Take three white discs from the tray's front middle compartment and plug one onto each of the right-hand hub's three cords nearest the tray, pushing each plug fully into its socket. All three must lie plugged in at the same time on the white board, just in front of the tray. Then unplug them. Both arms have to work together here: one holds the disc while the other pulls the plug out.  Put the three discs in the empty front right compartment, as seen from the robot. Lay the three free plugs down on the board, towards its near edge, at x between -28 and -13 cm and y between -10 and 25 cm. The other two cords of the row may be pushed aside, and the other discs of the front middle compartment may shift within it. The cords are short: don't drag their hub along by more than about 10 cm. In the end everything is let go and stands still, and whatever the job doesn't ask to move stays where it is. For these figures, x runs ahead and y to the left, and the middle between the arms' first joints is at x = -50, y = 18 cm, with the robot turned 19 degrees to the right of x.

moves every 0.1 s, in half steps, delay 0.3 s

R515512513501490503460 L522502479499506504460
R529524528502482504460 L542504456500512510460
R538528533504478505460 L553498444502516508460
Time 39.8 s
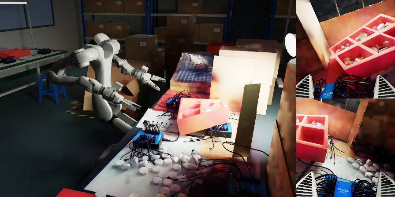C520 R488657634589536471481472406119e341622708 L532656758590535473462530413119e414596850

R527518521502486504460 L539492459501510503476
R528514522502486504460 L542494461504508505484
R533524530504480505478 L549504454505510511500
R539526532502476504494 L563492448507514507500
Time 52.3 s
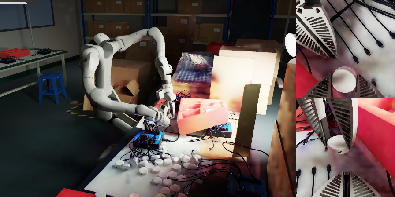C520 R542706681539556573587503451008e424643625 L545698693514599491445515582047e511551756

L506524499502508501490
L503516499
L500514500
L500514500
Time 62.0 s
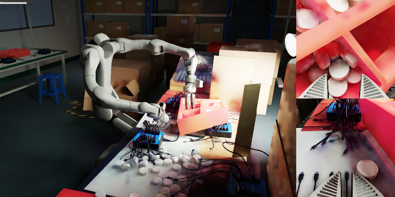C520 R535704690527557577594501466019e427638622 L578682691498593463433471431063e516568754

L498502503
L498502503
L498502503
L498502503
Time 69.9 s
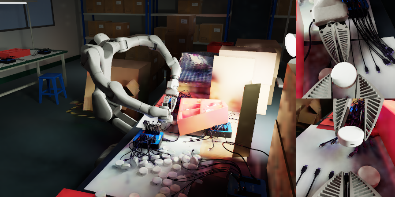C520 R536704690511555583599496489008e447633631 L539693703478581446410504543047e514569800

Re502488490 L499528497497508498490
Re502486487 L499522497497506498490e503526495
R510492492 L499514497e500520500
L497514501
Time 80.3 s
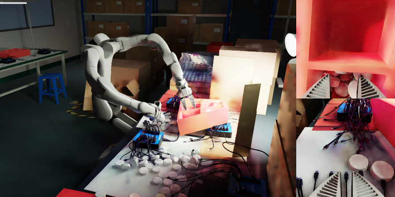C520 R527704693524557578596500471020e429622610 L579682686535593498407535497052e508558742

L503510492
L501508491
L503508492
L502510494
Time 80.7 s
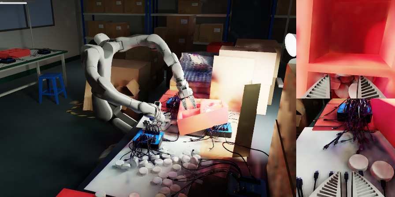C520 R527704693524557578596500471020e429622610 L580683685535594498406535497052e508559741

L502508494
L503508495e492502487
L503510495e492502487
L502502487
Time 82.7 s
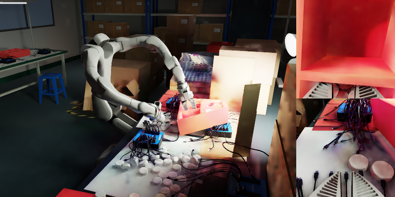C520 R527704693524557578596500471020e429622610 L582688684535594497406535498044e507562737

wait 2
L494486505
L488474511
L479456520
L475442529499500502490
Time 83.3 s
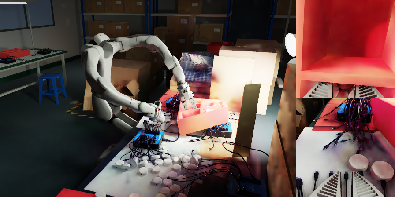C520 R527704693524557578596500471020e429622610 L582687684535594497406535498044e507560739

L478422543492510509490
L480410554484518516490
L486402556479522517490
L482404553476524517490
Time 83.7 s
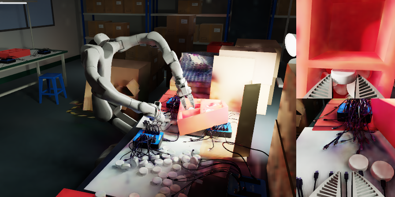C520 R527704693524557578596500471020e429622610 L576677689532595494405532501044e508551750

L470426547476524517490e492468638
L458446539477524518490e491492625
L468474524486514513490
L463498518488512511490
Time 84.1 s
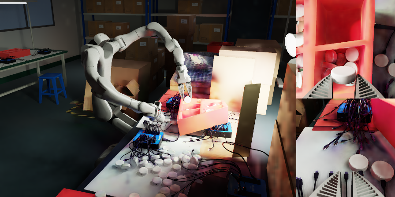C520 R527704693524557579596500471020e429622610 L572660700518595476403522514044e508539774

L439512518485518514490
L444512517485514514490
L448518512486514513490
L442532511486516513490
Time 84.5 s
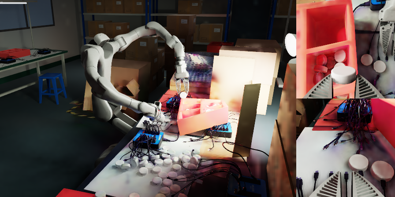C520 R527704693524557579596500471020e429622610 L562659704505594465404514525044e507540790

L432540511485516514490
L455526508490510510490e502536536
L460532509490510510490e506542531
L449548511488514514490
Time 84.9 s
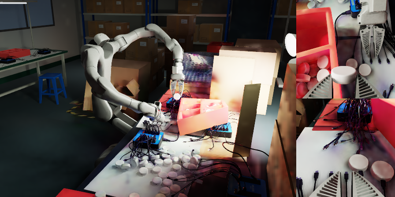C520 R527704693524557579596500471020e429622610 L552664706494590457406510534044e507545799

L439556514487516515490
L447558510487516515490
L450562509487516515490
L449566511487518515490
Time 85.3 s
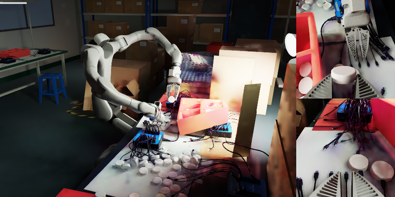C520 R527704693524557579596500471020e429622610 L544669708485586452409507541044e508552804

L450568512487518515490e518574495
L452570510487516515490e520580489
L446576514487516518490
L448572512486518517490
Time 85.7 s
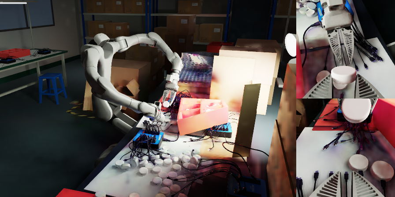C520 R527704693524557579596500471020e429622610 L535681709469578446415504553044e512565804

L452564506487516515490
L455558505491514513490
L463546504492510511490
L474538502494506508490
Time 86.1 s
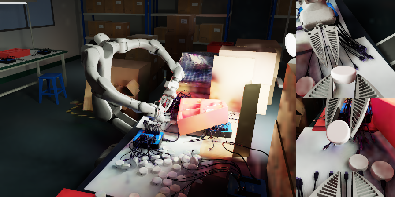C520 R527704693524557579596500471020e429622610 L526694711456569443422501562044e515579799

L482534502497504505490
L487526498
L488520496498502503490
L491514496
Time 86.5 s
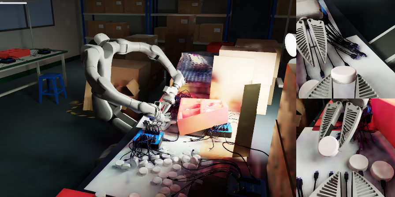C520 R527704693524557579596500471020e429622610 L522702712449565443425500567044e516589794

L494512498
L496510499
L497510498
L497510498
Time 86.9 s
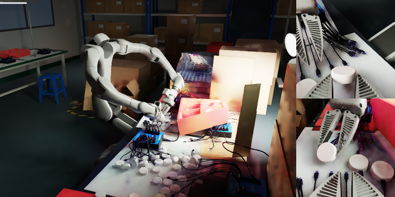C520 R527704693524557579596500471020e429622610 L521705712448564443426500568044e517593791

L495510497
L495508497e501510484
L498502496e501506484
L505496493
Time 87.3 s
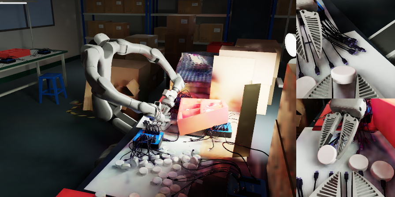C520 R527704693524557579596500471020e429622610 L521707712448564443426500568044e517594790

L503496495
L501498496
L501498496
hold
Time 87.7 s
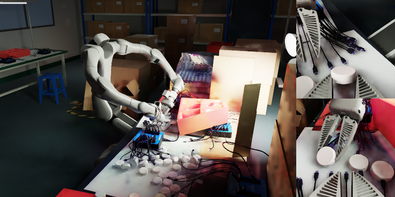C520 R527704693524557579596500471020e429622610 L520708712448564444426500568044e517595789

hold
hold
hold
L500500500499500502517
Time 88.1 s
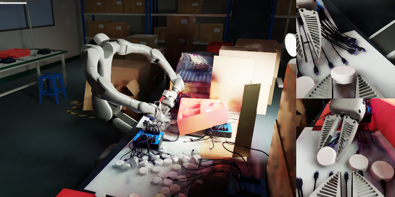C520 R527704693524557579596500471020e429622610 L520708712448564443426500567044e517595788

L500500500499500502517
L496502502500502500516
L497500501500502500505
hold
hold
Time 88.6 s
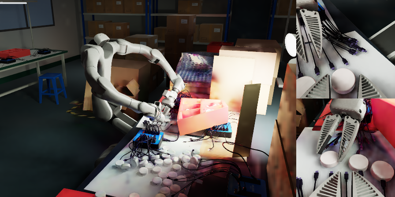C520 R527704693524557579596500471020e429622610 L520708711448563443426500567058e517595788

hold
L500486500503496499500
L500472500506492499500
L506476502515480496500
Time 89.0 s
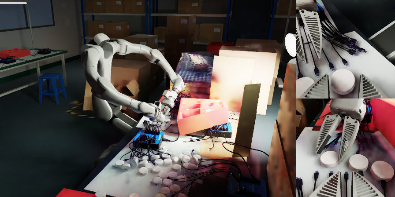C520 R527704693524557579596500471020e429622610 L520708711448563443426500568059e517594789

L510488500521472495500
L511488498522468493500
L510490500522468493500
L507490500523470494500
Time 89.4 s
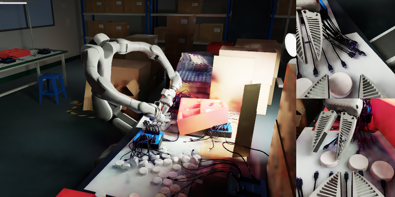C520 R527704693524557579596500471020e429622610 L519705711455569443419495558059e516585796

L508490498523470494500
L506490499523468494500e485460526
L504492501523468494500e487468518
L501496503525468495500
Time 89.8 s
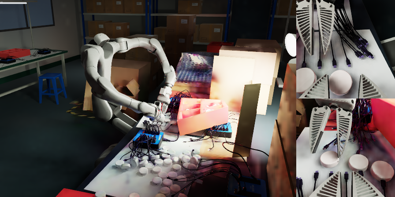C520 R527704693524557579596500471020e429622610 L519705711468578446409490541059e514574803

L499498504525470495500
L498498503523472494500
L498498503523472494500
L497498505525472495500
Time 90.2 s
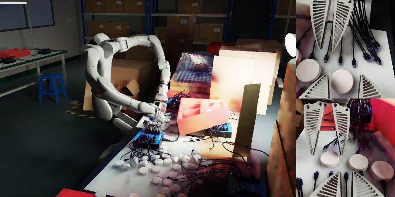C520 R527704693524557579596500471020e429622610 L520704710484588456402489514059e512567804

L495500507525472495500
L493502507525472495500e516504453
L490504508527472497500e518508447
L490508510527472497500
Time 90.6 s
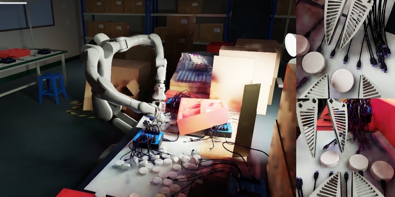C520 R527704693524557579596500471020e429622610 L521703710496595468401492489059e514564797

L493506507525472495500
L497502501514486497500
L501500496
hold
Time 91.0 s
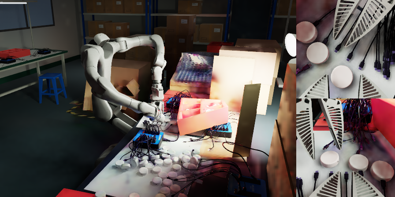C520 R527704693524557579596500471020e429622610 L519703711503598483405497470059e517564788

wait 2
R501502503 L501504503502496501500
R502504504 L503508502502494501500
R503506507 L505512503500492500500
R503506507 L503512502500492500500
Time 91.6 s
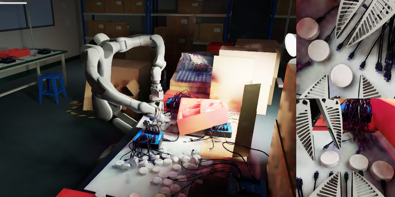C520 R527704693524557579596500471020e429622610 L519703711504599487406499466059e517564784

R501506506 L502508504500494500500
R500508507 L503508502500496500500
R500508507 L502510501500496500500
R499510509 L502512501500494500500
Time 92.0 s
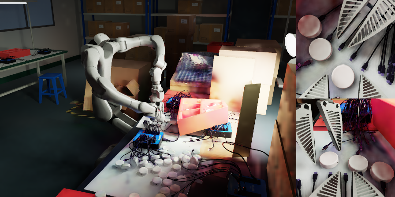C520 R528704694524557579596500471020e430622610 L520705711505599487408499462059e518565783

R498510506 L501510503
R498510506 L501510503
R500512507 L502510501
R500512507499498502500 L502510501
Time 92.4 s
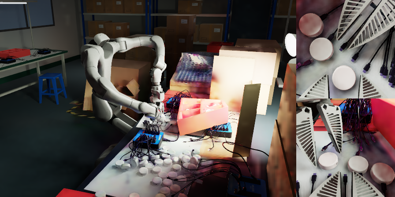C520 R528705695524557579596500470020e430623610 L520706711505599487408499460059e518566783

R497514505 L502512501
R497514505 L500512500
R497512505 L500510500
R495510504 L501506498
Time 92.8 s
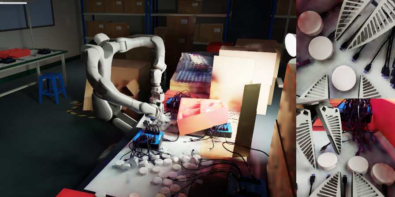C520 R529706696524557579596500470020e431623611 L520708711505599487409499459059e518567783

R495510504
R495510504
R495508504
R496508502
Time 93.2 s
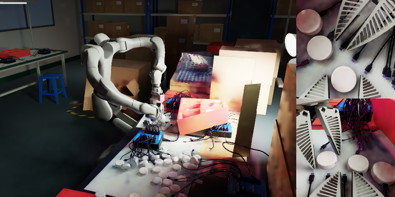C520 R529707696524557578596501471020e432624612 L520709711505599487409499459059e518568782

R496506502
R495506504
R495504504
R495504504
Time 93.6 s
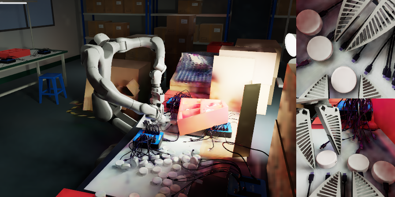C520 R529708696524557578596501470020e432624612 L520709711505599487409499459059e518568782

R496502502
R499502502
hold
hold
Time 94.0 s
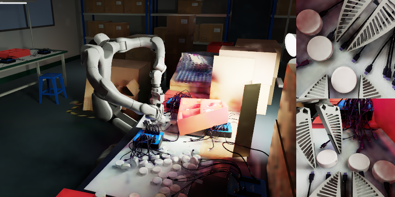C520 R528708696524557578596501471020e432624612 L521710711505599487409499459059e518568782

hold
hold
R498500499500500500480 L500500500500500500460
R500500500500500500480 L500500500500500500460
R500500500500500500493 L499500502500500500460
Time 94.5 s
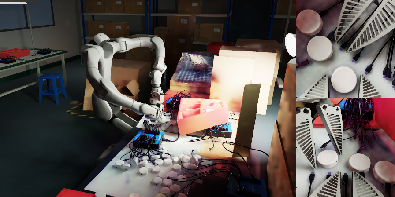C520 R528708696523557579596501471020e432624612 L521710711505599487409499459059e518568782

R500500500500500500493 L500500500500500500460
R500500500500500500493 L502500501500500500460
hold
hold
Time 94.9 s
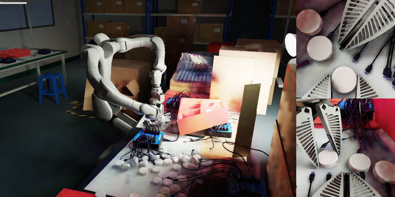C520 R528708696523557579596501471008e432624612 L521710711505599487409499459048e518568782

R500496500 L500490500500504500490
R500490500 L500480500501506498490
R501486498 L506482499502520497490
R502484497 L508490496501534496490
R504482498 L507496497501540496490
R507482497 L504496498503538495490
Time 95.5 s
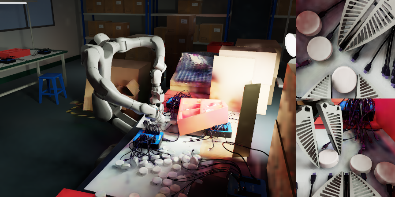C520 R528708697523557579596501472008e432624612 L521708711505599487406500465048e518567782

R502482494501496496493 L502494497503538495490
R494484491498490492493 L505494493502540494490e500502500
R491490484496486488493 L505496496501538496490e499502504
R491492484496484488493 L498502503501532498490
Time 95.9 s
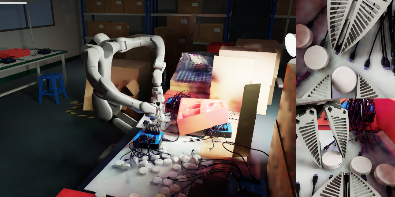C520 R527705697522557579596500473008e431623611 L522708710505599487400504492048e518565780

R495496487497488491493 L498500503501522498490
R496496492498490492493 L503494495501524496490
R493496495498490492493 L505496493501530496490
R494498498499492494493 L503494492499524497490
